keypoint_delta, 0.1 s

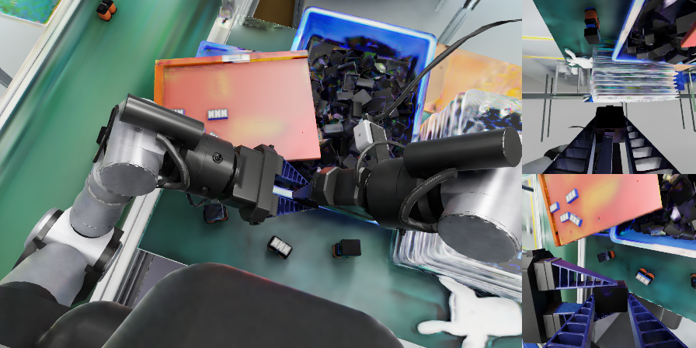R 77 564 149, -53 81 27, 81 57 -11, 41. L 74 567 151, 82 57 -11, 13 0 99, 33. Camera 835, 0 95 32, 100 0 0

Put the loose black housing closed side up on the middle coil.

R500499500509507499490493502 L500500500503500524497500476
